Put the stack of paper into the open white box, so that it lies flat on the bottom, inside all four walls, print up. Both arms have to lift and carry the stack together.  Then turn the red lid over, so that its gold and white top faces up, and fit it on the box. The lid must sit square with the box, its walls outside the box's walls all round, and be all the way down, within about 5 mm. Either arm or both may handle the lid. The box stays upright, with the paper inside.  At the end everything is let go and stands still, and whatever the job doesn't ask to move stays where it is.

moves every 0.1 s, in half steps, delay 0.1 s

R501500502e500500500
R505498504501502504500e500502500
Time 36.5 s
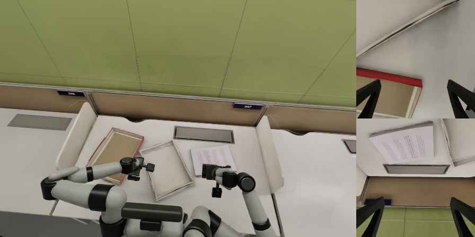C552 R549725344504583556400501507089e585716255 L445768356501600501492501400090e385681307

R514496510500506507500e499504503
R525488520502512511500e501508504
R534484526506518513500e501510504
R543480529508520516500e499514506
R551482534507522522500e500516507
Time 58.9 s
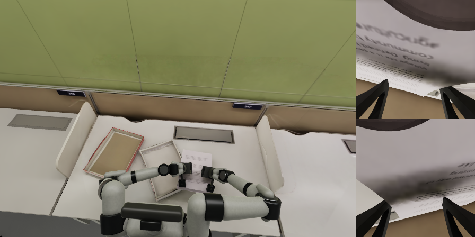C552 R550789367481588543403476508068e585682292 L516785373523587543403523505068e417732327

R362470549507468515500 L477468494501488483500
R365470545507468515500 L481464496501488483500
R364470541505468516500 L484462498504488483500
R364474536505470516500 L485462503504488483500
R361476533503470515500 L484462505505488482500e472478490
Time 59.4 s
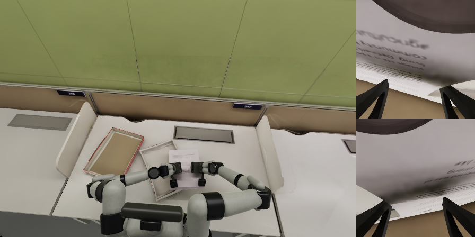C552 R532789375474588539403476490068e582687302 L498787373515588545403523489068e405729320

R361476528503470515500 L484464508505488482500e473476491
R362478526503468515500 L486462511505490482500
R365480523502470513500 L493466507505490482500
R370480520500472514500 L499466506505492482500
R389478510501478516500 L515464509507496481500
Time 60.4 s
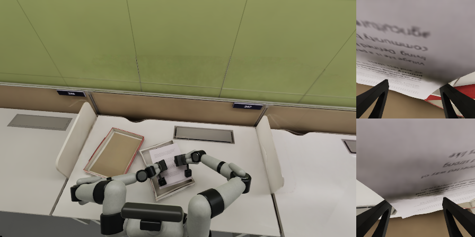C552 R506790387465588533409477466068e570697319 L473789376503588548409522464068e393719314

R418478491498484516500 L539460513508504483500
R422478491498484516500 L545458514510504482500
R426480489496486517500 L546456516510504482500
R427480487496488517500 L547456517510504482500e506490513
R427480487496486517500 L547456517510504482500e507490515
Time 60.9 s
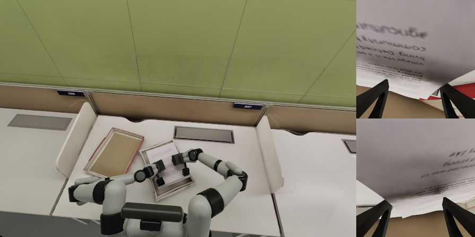C552 R502790388464588531410476463068e567698322 L470790375501589547411522461068e392717313

R427478487498486516500 L545456518512506482500
R428478485497488514500 L547458517512506482500
R431478483495488515500 L552460514511508483500
R437480484495490515500 L556458513511508483500
R439478483496490517500 L556458513511508483500
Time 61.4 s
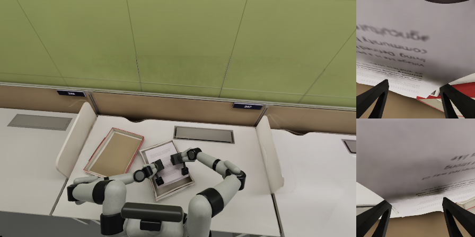C552 R500790389463588531411477461068e566699323 L468790376501588547411522460068e391716313

R439476483498490516500 L558458515511508483500
R439476483498490516500 L558458515511508483500
R439478483495490515500 L556458513511508483500
R439478483495490515500 L556458513511508483500
R439476483498490516500 L556458513511508483500
R439486483498490516500 L559466514511508483500
R440494482496490517500 L558474515511508483500
R440508484496490517500 L560488516511508483500
R441518486498490516500 L565498515511508483500
R439520487498490516500 L566500514510508482500
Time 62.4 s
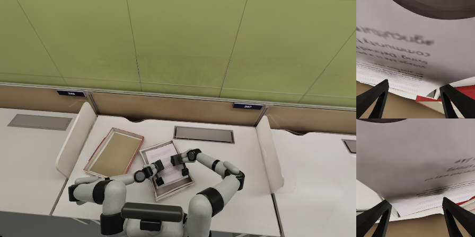C552 R501795389463588530411476460068e565702323 L468794377500588548411522459068e392718313

R438518485498492516500 L565498512510508482500
R436508486498492516500 L564488514512508482500
R434500486498490516500 L565482515511508483500
R435498488496490517500 L566480514510508482500
R435498488498490518500 L565480515510508482500
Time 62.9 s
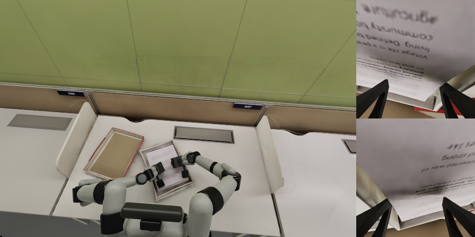C552 R501803389464588530411477460068e563706324 L469802376500588547412522459068e395722313

R434494486499490517500 L565474515510508482500
R434488486499492517500 L563470516511508483500
R451486494499494513500 L549470513509508485500
R466488496498496511500 L540474510508506487500
R469488496499496510500 L539474508508506487500
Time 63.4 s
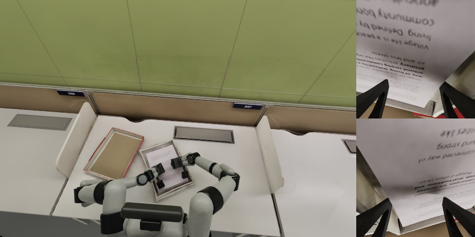C552 R501805389463588530412476460068e563708324 L469804376500588547412522459068e395724313

R479490497498498508500 L532478505507504488500
R486492500499498506500 L527480504505504490500e502492506
R491492501 L521484503505504492500e502492506
R497494502501500504500 L517484508504502495500
R494492502 L519484507503502493500
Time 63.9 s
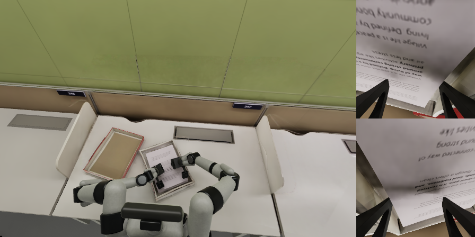C552 R501805389462588529412475460067e562708324 L468804376501588548411523460067e395723313

R498494504 L516486506503502493500
R499494506 L513488506504502495500
R503494505501500502500 L514490503
R506494506 L509490503
R508492509500502500500 L508492502502500496500
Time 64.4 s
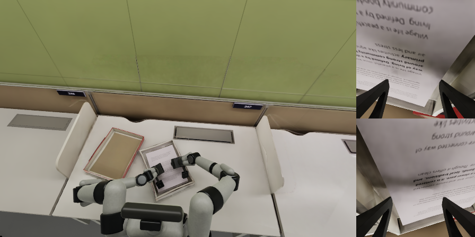C552 R501805389461587530412474460067e562708324 L468804376502587548412524460067e395723313

R507494507 L508494502
R507494507 L510494501
R506494506 L513494498
R504494507 L513494498
R506494506 L512494500
R506494506 L512492500
R505496504 L512494500
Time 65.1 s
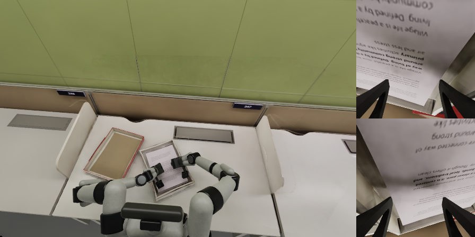C552 R501805389461587529412474460067e562708324 L468804376502587549412524459067e394722313

R505496504 L509496499
R505498504 L507496500
R505498504 L506496501
R503498505 L503498501
R502498503
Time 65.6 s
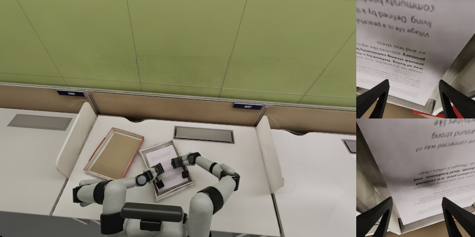C552 R501804389461587529412474461066e563708324 L468803376502587549412525460067e394722313

hold
hold
hold
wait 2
R499492498 L497492499
R497482499 L496482498
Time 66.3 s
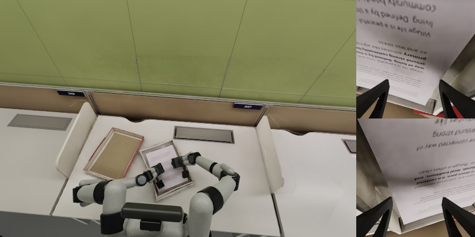C552 R501804389461587530412474461066e563707324 L469803376503587549412525460067e394722313

R501462502 L492462495
R503446501 L485452495
R503428501 L478436493
R503420501 L477426491
R505442497501506504500 L471448495492492503500
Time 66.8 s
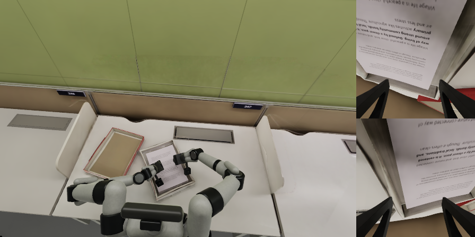C552 R505791391462588530411475462066e567699322 L468788375505586551412527462067e390714312

R506464491500512507500 L464476500488484500500
R511476481497524509500 L451486501483474499500
R517470475494532513500 L441474505480466499500e488452500
R523466473495534515500 L438470507480464499500e489444502
R527464475496534512500 L436468511482464498500
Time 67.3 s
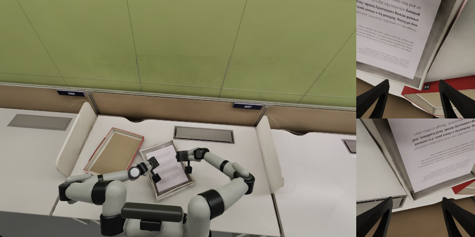C552 R509781390463585536407468480066e573692316 L459782376499592540421524443067e387705311

R524464478496536512500 L437476503479464497500
R518462476495534515500 L437474505481464496500
R518464476494534513500 L438474507482464495500
R521464477495536510500 L435476506481464493500e492454491
R514460477496536512500 L434478505481464493500e495452492
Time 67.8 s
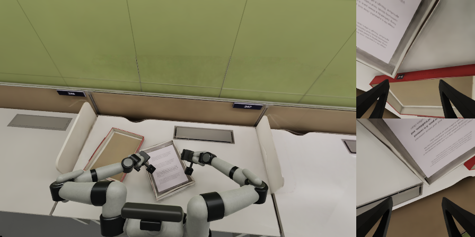C552 R517771386468583545409459511066e580685305 L446776376494597523443516419067e384696310

R511460476494534513500 L430476514485464495500
R509460477494536513500 L432478513487464494500
R506460477493536512500 L431482511486462493500
R501460473492534513500 L427484512487460494500
R501458476493534512500 L425486513487460494500
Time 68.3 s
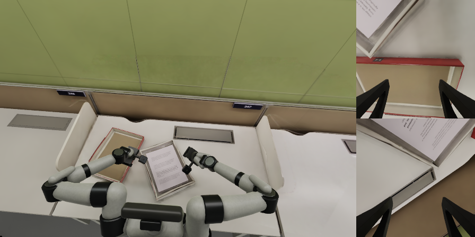C552 R521760383476582551422452540066e583678296 L430771379496600509472507404067e383688307

R499458477493536512500 L426488510488462493500
R495460477493534512500 L421490511490462495500
R491478482495520508500 L448494505493474497500
R494480483495520508500 L451498506496476498500
R495476477493528512500 L447500506494470494500
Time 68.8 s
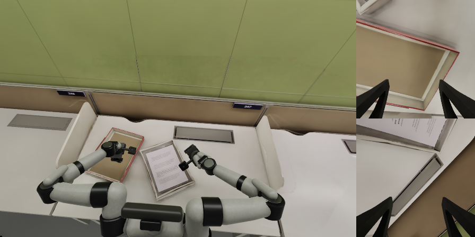C552 R523751380484582554440448561066e584672290 L414769382499600502500502400067e382684305

R490476480497520509500 L447500510498474497500
R490474485498520508500e490474495 L441500512501472497500
R495472482495528510500e488472496 L443504511499468496500
R487468492500518507500 L448504512499474498500
R486466493501520509500 L453506512501474494500
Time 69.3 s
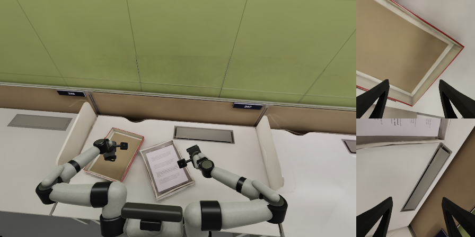C552 R525744377491584554460447575066e582668287 L400769385501600500524500403067e381684305

R487470480496528512500 L448508515502466492500
R485480484497518509500e488480503 L453506512502474496500
R487476487498518508500e484476505 L458510513502476496500
R491468487499528510500 L459514517503470491500
R490456488500534512500 L436518523506460491500
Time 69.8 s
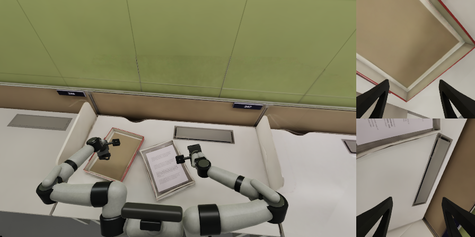C552 R526738375497584554481447583066e581664287 L389771388504600503545501410067e381686305

R481462481496532512500 L437520520506460491500
R484476482495526510500e485482517 L445524522508462490500
R483484485498518508500e484478513 L450526523508462490500
R490490492499508503500 L449528521508462490500
R494496499 L450530523510462489500
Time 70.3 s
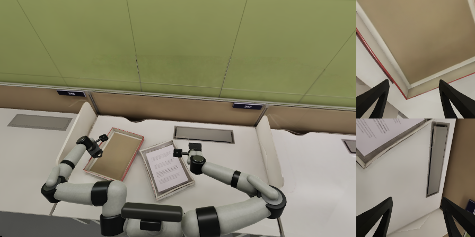C552 R524729372503585553506447585066e578660289 L372775394507599513572503431067e382692308

R493504497 L451532524511462488500
R492504495e487484499 L456532521508466487500
R493504497e486480497 L475524514506478491500
R492500498 L484520513505482492500
R490502499 L484516515506482491500
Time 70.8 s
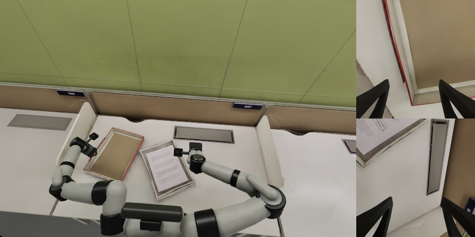C552 R525729373504585552507447585066e576658289 L360781399509597522588503452067e383700312

R496506498 L480516513506482494500
R498504497e487480494 L484514508504486495500
R498504497e483476492 L492512510504488495500
R502494503 L491510508504490495500
R501492504 L492508505503492498500
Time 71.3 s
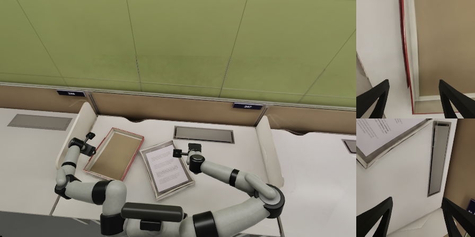C552 R524729372503585552506448585066e575655289 L356784401510596527593501463067e385704314

R502504499 L492508505503494498500
R501506497 L492506505503494498500
R502504499e487482494 L492506505502492496500
Re486480493 L492506505503494498500
R499492503 L498504504
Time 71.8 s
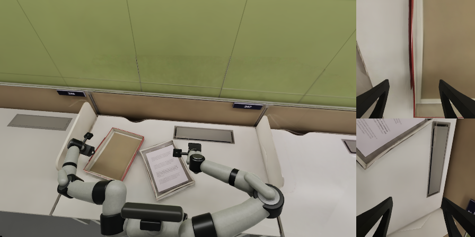C552 R524730372503586552506448585066e574654288 L353785402509595529595500469067e386706316

R498496501
R501504497
hold
hold
hold
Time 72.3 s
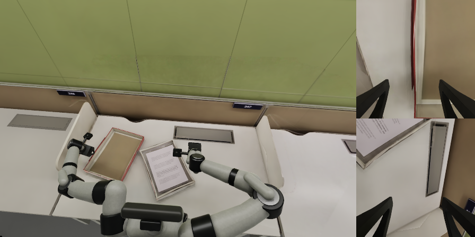C552 R524729372503585552506447585066e573653288 L353786402509595529595500470067e387706316

hold
hold
hold
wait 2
L499514503499500498474
L498528504500500500474
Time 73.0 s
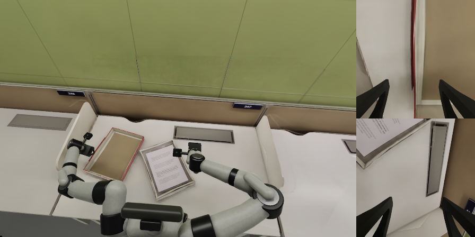C552 R524729372503585552506447585066e573653288 L353786402509595530596500470062e387707316

L499554503497500499485
L504566502
L509552499
L516542502
L507534503
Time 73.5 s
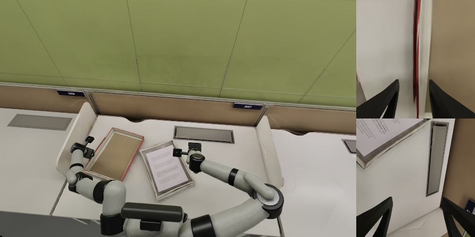C552 R524729372503585552506447585066e573653288 L351797403508595530596501471040e393713322

L503538498
L512526500
L517520504
L509516503
L508520497
